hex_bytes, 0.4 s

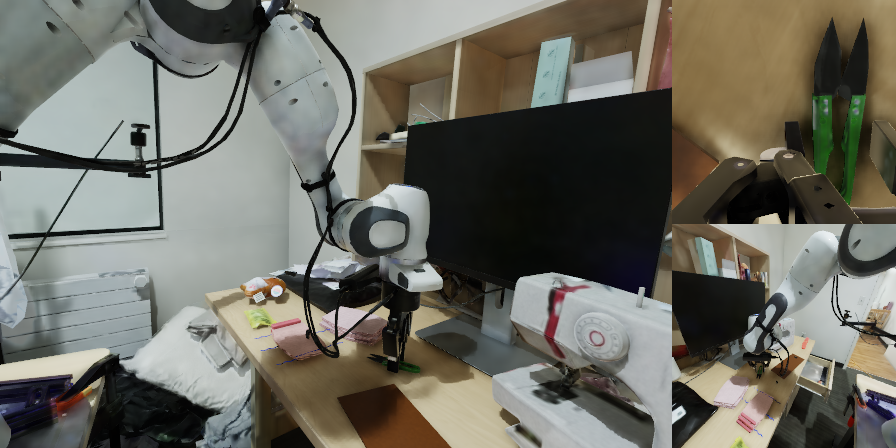R 133 362 603, 0 100 -1, 43 1 90, 41. Camera 374, 1 15 99, 100 -3 0

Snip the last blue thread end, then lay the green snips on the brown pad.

7FD8017F480080080089A
